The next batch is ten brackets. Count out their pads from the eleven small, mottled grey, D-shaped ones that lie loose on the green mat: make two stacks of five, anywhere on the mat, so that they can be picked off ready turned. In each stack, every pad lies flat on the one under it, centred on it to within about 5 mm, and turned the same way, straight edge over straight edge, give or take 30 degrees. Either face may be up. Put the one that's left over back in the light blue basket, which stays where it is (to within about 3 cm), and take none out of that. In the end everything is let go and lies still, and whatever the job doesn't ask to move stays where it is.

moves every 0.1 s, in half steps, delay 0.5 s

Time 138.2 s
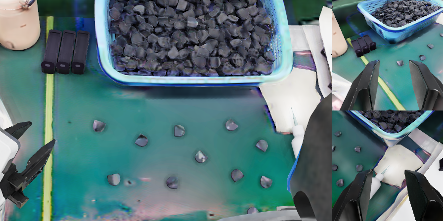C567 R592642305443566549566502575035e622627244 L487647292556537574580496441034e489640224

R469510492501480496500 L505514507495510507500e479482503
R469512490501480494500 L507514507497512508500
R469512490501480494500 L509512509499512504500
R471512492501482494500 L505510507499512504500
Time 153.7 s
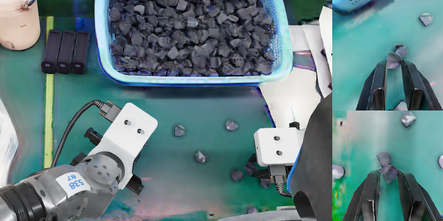C567 R563672288450587498495500600018e621623265 L518673297536574557584500447015e469616252

R503504492 L505500495
R503502494 L503500494
R503502496 L503500496
R501502496
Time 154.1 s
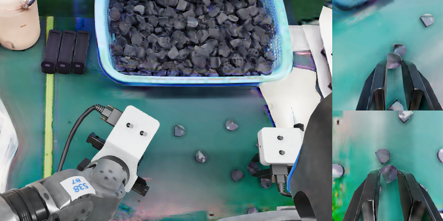C567 R564673289450587500499500600018e622623264 L518673297534574558587499450015e469617252

hold
hold
R494502497 L503500505500504500500
R490502497 L505502507500508500500
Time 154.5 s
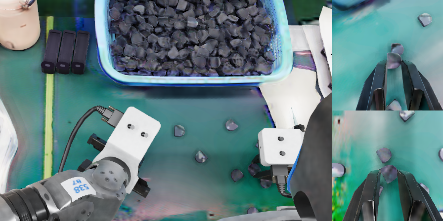C567 R565673288450587499499500600018e622623264 L519673296534575557586499450015e469617252

R486502498 L507502509500510500500
R486502500 L505502509502510500500
R486502500 L505502509502510500500
R488502498 L503502508502508500500
R490500501 L505500511502508500500
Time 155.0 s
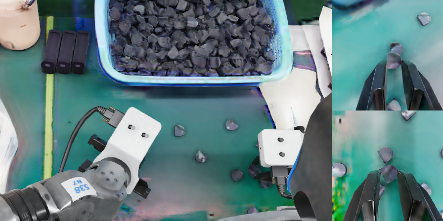C567 R564673287450587498499501600018e622624264 L519673296535575556586499448015e469617252

R490500501 L503500510502508500500
R490500503 L503500510502508502500
R488500502 L503502508500508502500
R490500503 L505502509500508500500
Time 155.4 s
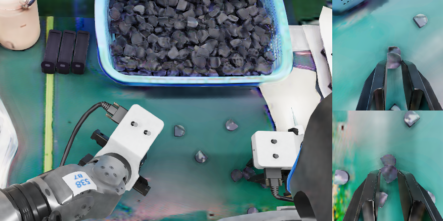C567 R562674287450587498499502600018e620625265 L520674297539575554583498444015e469618253

R490500501 L503502508500506500500
R494500501 L501500508
R493502503 L501502508
R495506505 L499504506
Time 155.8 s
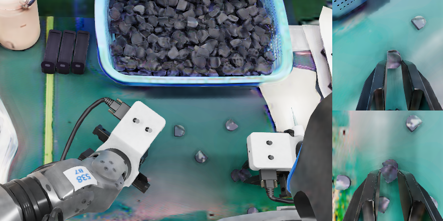C567 R560674286450587497499502600018e619626266 L521674298541575553580499440015e469618254

R495508505 L499506506
R497508506 L499506506
R497504506 L499504506
R497502504 L499500506
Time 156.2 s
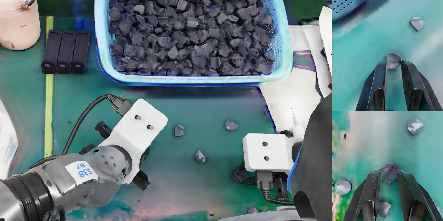C567 R559674286450587497499503600018e618627266 L522675299543575551578498438015e470619255

R497500504 L499498504
R497500504 L499498504
R497500504 L499498504
L499498504
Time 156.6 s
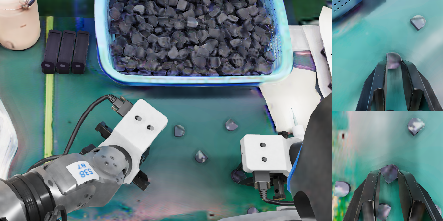C567 R559675286450587498499502600018e618628266 L522676299542575551578498438015e470620255

L499498504
hold
hold
R500500500500500500516 L500498502502500500518
R500498500500500500516 L500498502502500500518
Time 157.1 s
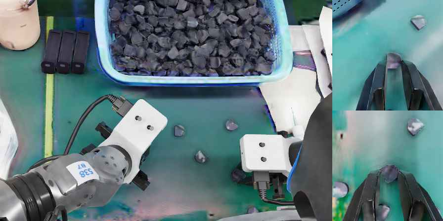C567 R559675286450587498499502600018e618628266 L522676299542575551578498438015e470620255

R500498500500500500512 L500500502502500500513
hold
hold
hold
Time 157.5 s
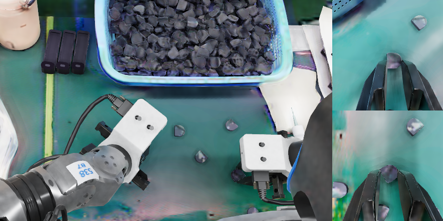C567 R559675286450587498499501600022e618628266 L522676299542575551578498438020e470620255

hold
R500488500 L500488498
R500476500 L500476498
R500476502 L502474498
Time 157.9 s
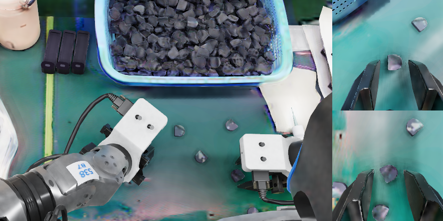C567 R559675286450587498499501600033e618628266 L522675300542574552578499437033e470619255

R503486494 L515486496498514500500
R506496489498498502500 L527496494498528500500
R506500489 L525500493498528500500
R506500487500496502500 L523506491498530502500
R504498486500494502500 L525506491498534502500
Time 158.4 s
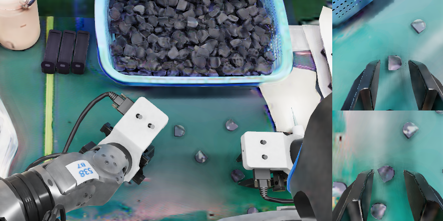C567 R558672287450587500499500600033e618627267 L522673300542574552578500437033e470619256

R506500489 L523504493500530502500
R504500488499496504500 L523506493498532502500
R504502484497496504500 L527506492498534502500
R506500487 L523504493500530502500
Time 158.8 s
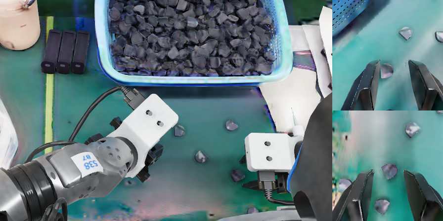C567 R559672286450586499498500600033e619626266 L526672299550574545568499426033e470618258

R504498488500496502500 L520506491499530504500
R506500489500494502500 L521504493500530502500
R506500489 L523504495500530502500
R506502489502494502500 L517504494500534502500
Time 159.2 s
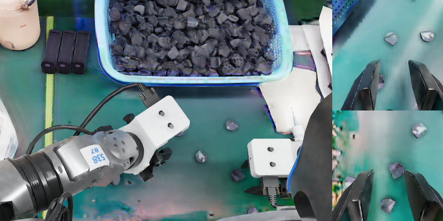C567 R560672283449586496496501600033e620625264 L531672299559573534551498414033e471620261

R506502487 L513504494500540502500
R506502487499494504500 L513502496500546502500
R506500485499494504500 L513502496500546502500
R508502487499494504500 L513504496500546502500e517512523
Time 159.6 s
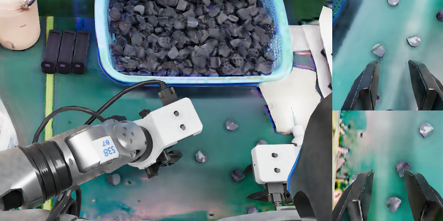C567 R560672281447585495493501600033e622624263 L535672297564573523535499406033e473621265

R508502487500494502500 L511504495500546502500e519514523
R506502487500494502500 L510500499502546500500
R508502487500494502500 L507496505502546500500
R505502491 L506498501502532500500
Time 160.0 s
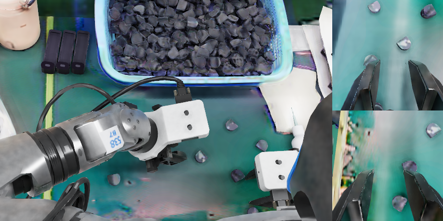C567 R561672279446584493490501599033e623623261 L538672297568574506510498401033e475622269

R505502491 L506500501500528500500
R507504491500496500500e506484501 L506500499500530500500
R508504489e506484501 L508498503502528500500
R506504487498496502500 L506498501502528500500
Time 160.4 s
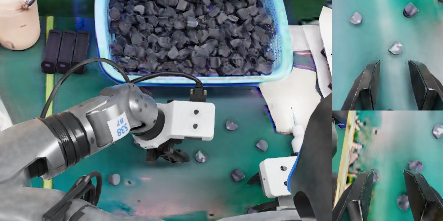C567 R562672277445583492487501599033e624621259 L541673296567573486482498402033e479624273

R502504484495498503500 L506498501502528500500
R506504485496496501500 L510496501502530500500
R504502488 L503496505502520500500
R506504487 L503496505500520500500
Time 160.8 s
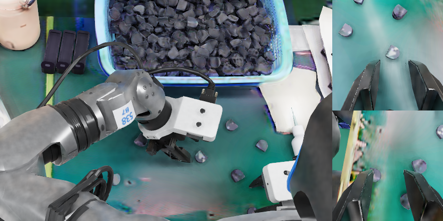C567 R563672276445583492484499599033e625619258 L542673295563573474465498406033e482625277

R506504485496498501500 L506496503500524500500
R506504483 L510496503502530500500
R504502488 L503496505502520500500
R505506493498498500500 L503498505502518500500
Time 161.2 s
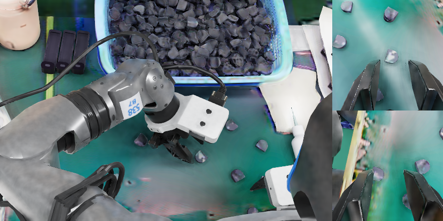C567 R563672275444582491482499598033e626617258 L543673295558573465450498413033e486625280

R505508491 L505498505500518500500
R508510489498496500500 L507498505502522498500
R508510487 L505498505502522498500
R507508491 L503496505502514500500
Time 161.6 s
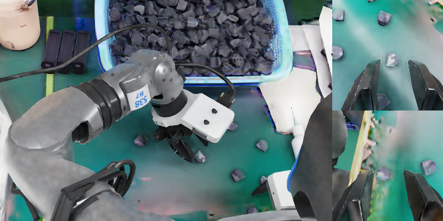C567 R564672273443581489481500598033e626617257 L544673294553573456438498422033e489626283

R505506491 L503496507502506500500
R505504493 L501494506
R505504493 L503494507
R505504493 L503492507
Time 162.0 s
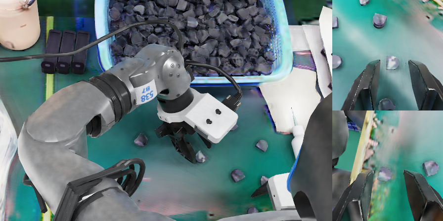C567 R564672273442581488479500598033e626617257 L545674294547573450429498430033e493626284

R505504493 L503494507
R503504494 L501494504
hold
hold
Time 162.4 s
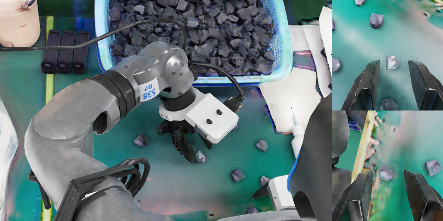C567 R564672272443581488479500598033e626616257 L545674294546573449427498431033e494627285

hold
hold
hold
R500510500 L503510494
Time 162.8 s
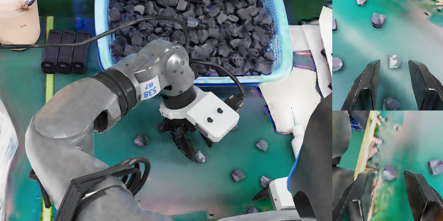C567 R565673271443581487479501598033e626616257 L545674295545574450427498432033e494626285

R502520500 L504522488
R502522500 L504524488
R500520500 L501524494
R498516500 L500520498
R498510500 L498516498
R500504500 L498510498
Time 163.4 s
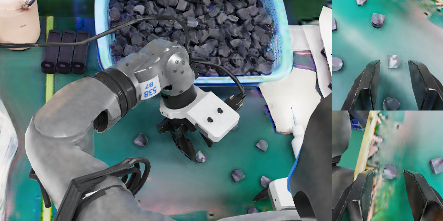C567 R565674271443581487479501598033e626617256 L546674294546573449427498431033e494627285

R498500500500500502478 L498508498500502500478
R498500500500500502478 L498506498500502500478
R500500500498500502486 L498506498500500502486
R500500500500500500495 L498506498
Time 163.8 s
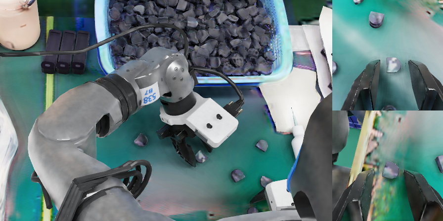C567 R565677271443581487479501598033e626618256 L546677294546573449427498431033e495628285

R500500500500500500495 L498506498
R500500502500500500495 L498504498
R500488500498500500505 L498492498500500500506
R500476500 L498480498
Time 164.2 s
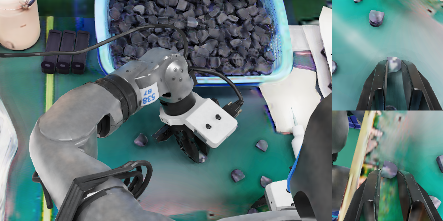C567 R565678271443581487479501598017e626619256 L546677294546573449427499432015e495628285

R500474502 L500476498
R495478503 L500474502500496498500
R495482503500498502500 L501470504501492496500
R497484510502492500500 L491476507501482496500
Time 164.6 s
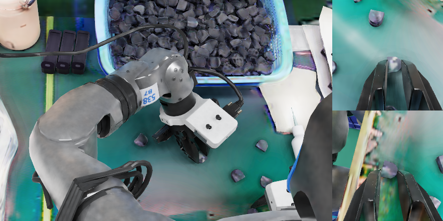C567 R565678272443581487479501598017e626618256 L546677294546573450427499431015e495628285

R496484514502490500500 L487482506501472496500
R495488518500488502500 L481486505501464496500
R495492518498486502500 L479486503501460496500
R496496514500490502500 L489486505501470494500
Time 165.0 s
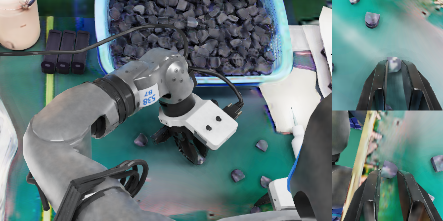C567 R565674272443581487479501598017e626617257 L544675293545574450428497431015e492627284

R496498514500490502500 L489488505501470494500
R498500514500488500500 L485488506501466494500
R498498514500490500500 L483490506501470496500
R498500512500490500500 L487488506501470496500
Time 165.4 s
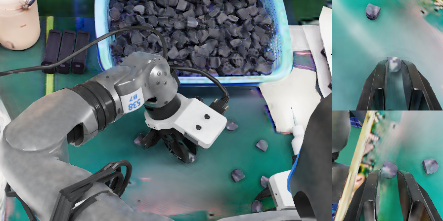C567 R565672274444581483472501596017e626617259 L539674293553575460442497418015e486625280

R498500514500488502500 L483488508501466496500
R496498514502490502500 L483488508501472496500
R498498516502488500500 L485488506501470496500
R498498516502488500500 L485490506501468496500
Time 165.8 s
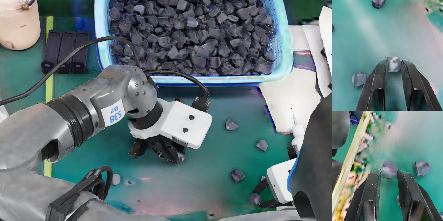C567 R564672277445581479467501594017e625618262 L535674293559575470458497409015e480623275

R498500516502490500500 L481492505500470498500
R500500514500488500500 L491488507503468496500
R497498518500486500500 L491490507503462496500
R497498520502484500500 L489492505501456496500
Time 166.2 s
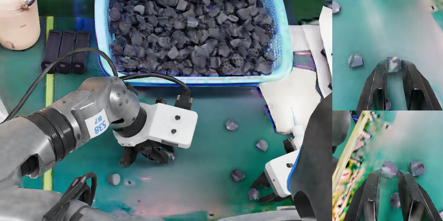C567 R564672278446581476461502592017e624619264 L533674293564574481474498404015e475621270

R499500518502484500500 L491490507501454496500
R500500516502484500500 L493490507501454496500
R497498518502484500500 L491492507500454498500
R497498518502484500500 L491492507500454498500
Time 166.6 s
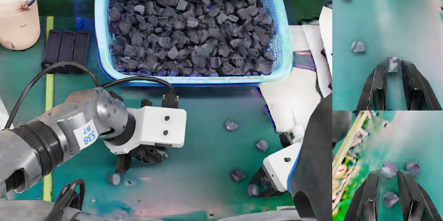C567 R563672281448581472455502589017e622620267 L529673293566575494494498400015e473618265

R499498518502484500500 L489492507500454498500
R500498516502484500500 L487492504500454498500
R500496516502484500500 L487494504500456498500
R498496514502488502500 L492494503500470498500e497502481
